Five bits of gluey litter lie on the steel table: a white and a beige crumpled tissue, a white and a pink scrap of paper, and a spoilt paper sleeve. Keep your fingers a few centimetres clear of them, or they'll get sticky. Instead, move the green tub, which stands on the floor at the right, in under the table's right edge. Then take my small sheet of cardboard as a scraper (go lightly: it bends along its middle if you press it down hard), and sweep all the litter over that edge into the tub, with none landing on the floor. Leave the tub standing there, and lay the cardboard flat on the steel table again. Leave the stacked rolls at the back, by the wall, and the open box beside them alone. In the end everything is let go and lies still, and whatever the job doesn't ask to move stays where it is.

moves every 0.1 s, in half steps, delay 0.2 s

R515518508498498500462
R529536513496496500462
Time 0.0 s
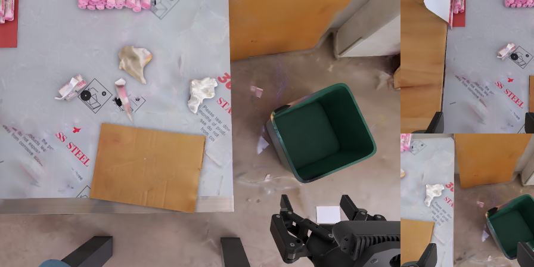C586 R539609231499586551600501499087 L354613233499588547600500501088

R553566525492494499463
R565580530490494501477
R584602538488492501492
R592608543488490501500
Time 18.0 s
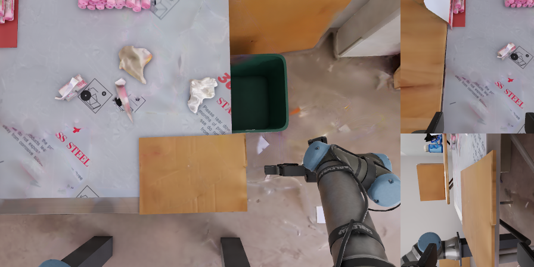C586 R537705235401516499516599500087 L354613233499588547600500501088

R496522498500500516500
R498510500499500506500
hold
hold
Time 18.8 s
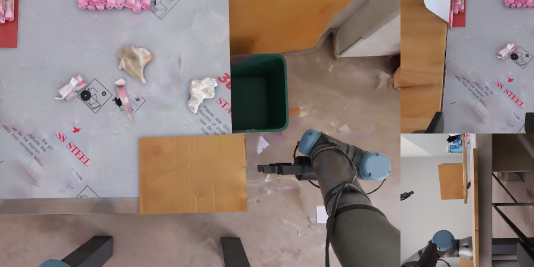C586 R535712235400500499500600499087 L354613233499588547600500501088

R446504512500498500460
R443502507500498500460
R443500501502498500474
R450500500502500500485
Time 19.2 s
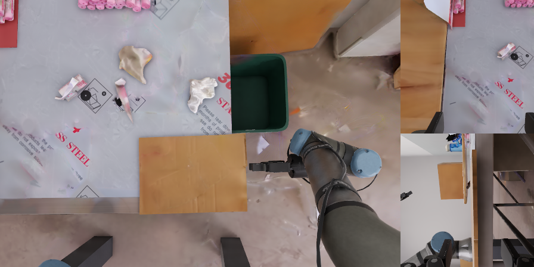C586 R529712237400500497500600499052 L354613233499588547600500501088

R470500498500500500493
R488500501
hold
hold
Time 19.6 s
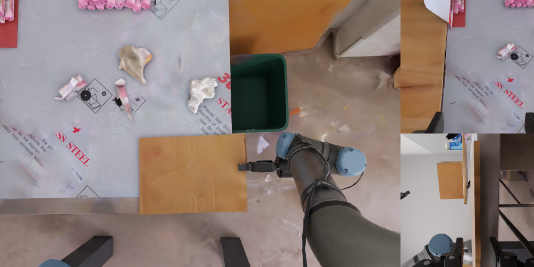C586 R521712237400500497500600499032 L354613233499588547600500501088

hold
hold
R500500500500500500468
R498500500500500500468
R498500500500500500468
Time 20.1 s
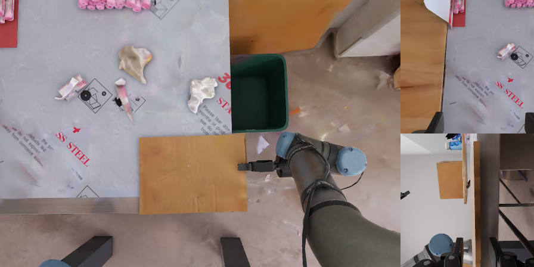C586 R521712237400500497500600499032 L354613233499588547600500501088

R496500500500500500483
R498500500500502500494
R498500500500502500494
R500500500502500500494
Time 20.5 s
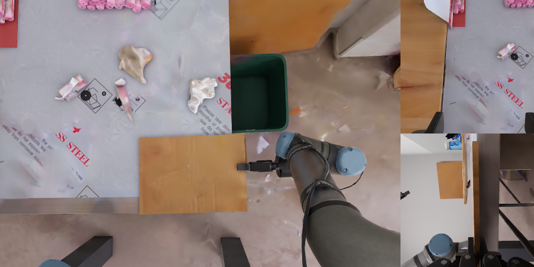C586 R521712237400500497500600499006 L354613233499588547600500501088

hold
hold
hold
hold
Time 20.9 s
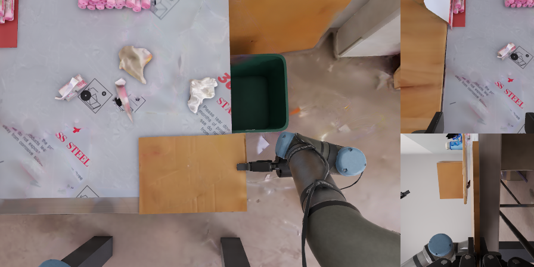C586 R521712237400500497500600500006 L354613233499588547600500501088

R498480500499500494494
R498458500500500486494
R494414501501500472494
R490390501503500462494
R473364505501500454494
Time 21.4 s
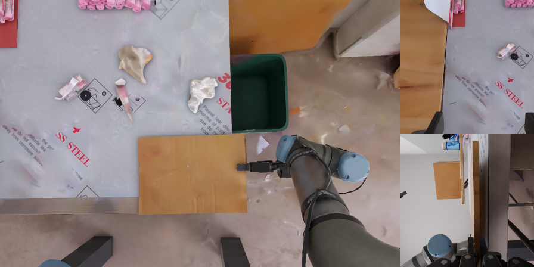C586 R520708237400506497506600500006 L354613233499588547600500501088

R459360509501500454494
R437362519501500460494
R424370525500500464494
R414378532500500468494
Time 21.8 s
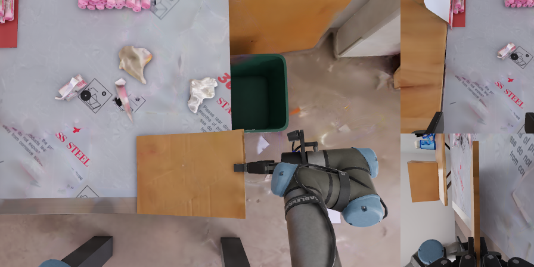C586 R515684238405532497532595501006 L354613233499588547600500501088

R410378532502500466494
R405384535502500468494
R401388539502500468494
R393402550501500472494
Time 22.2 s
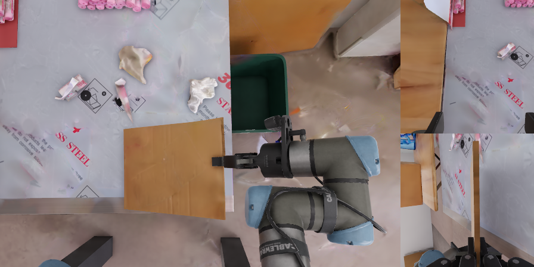C586 R499662244415552497552585501006 L354613233499588547600500501088

R386412559503500474494
R382438577503500478494
R381460588500500482494
R382478597500500486494
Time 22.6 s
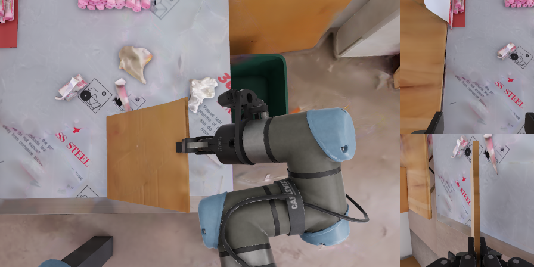C586 R480644253425566498566575501006 L354613233499588547600500501088

R381482599501498488494
R383484601501498490494
R383486603501500490494
R383486601499500490494
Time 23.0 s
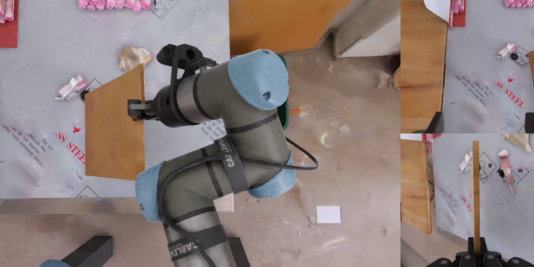C586 R458640270432573498573568502006 L354613233499588547600500501088

R381486601501500488494
R381486599499500488494
R381488599501500488494
R381490599499500490494
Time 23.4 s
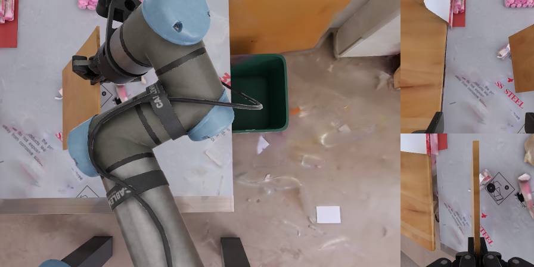C586 R436637289437577498577563502006 L354613233499588547600500501088

R381492599501500490494
R395510584499502488494
R411528572502504486494
R440548547500506486494
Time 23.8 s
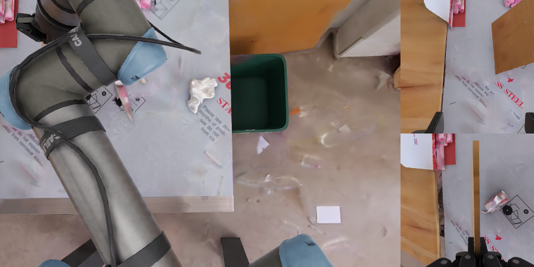C586 R415635307442582498582558502006 L354613233499588547600500501088

R458554531499506488494
R503548512499504492494
R531536508
R558524503
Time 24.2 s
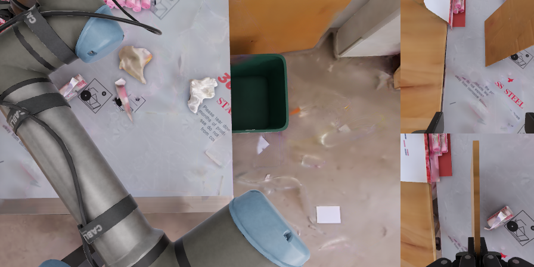C586 R404643315449586499586551499006 L354613233499588547600500501088

R560516503
R558514503
R554514502
R534510502
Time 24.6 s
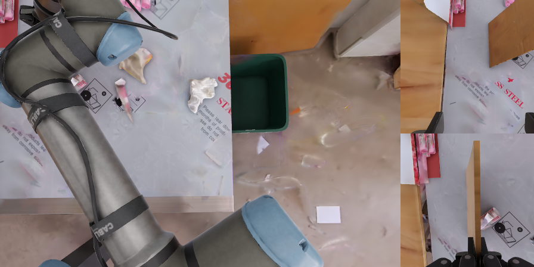C586 R413648316450586500586550499006 L354613233499588547600500501088

R516504500
hold
hold
R515496496500502498493
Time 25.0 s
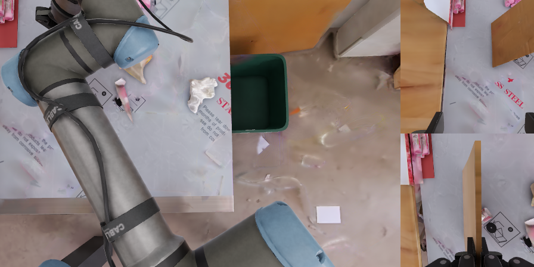C586 R418650316450586500586550499007 L354613233499588547600500501088

R527492491501502494493
R548488484501504492493
R559486481499504490493
R569484480499506488493
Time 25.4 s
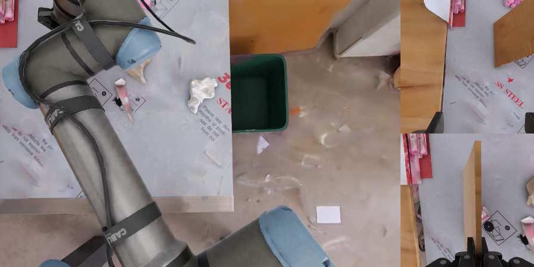C586 R421649315451587500587549498007 L354613233499588547600500501088

R571482482500504486493
R573484482500502486493
R572484484499502488493
R570484486499502488493
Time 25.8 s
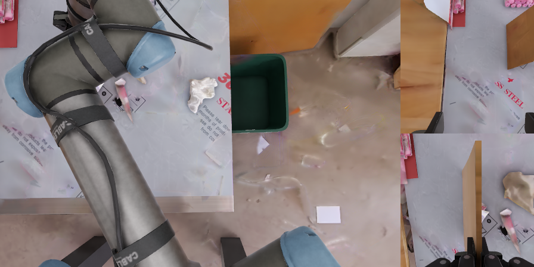C586 R433646311458591501591542495007 L354613233499588547600500501088

R572486488499500488493
R572486490499498488493
R573488493499498488493
R583492494501498492493
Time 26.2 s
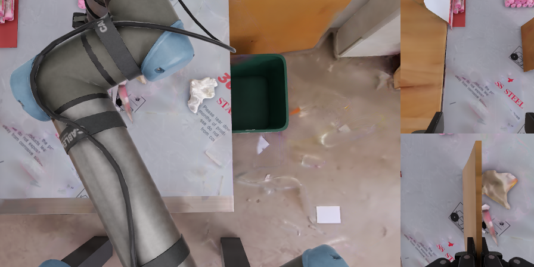C586 R445644309465594501593535495007 L354613233499588547600500501088

R595498495
R603500494500496500493
R601498496
R601498496
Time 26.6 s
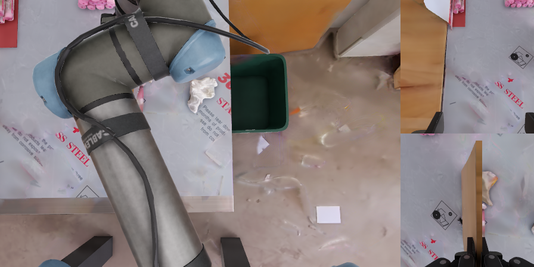C586 R461642308469595501595531496007 L354613233499588547600500501088

R603500498500496498493
R603500500
R602500502500496500493
R598500502
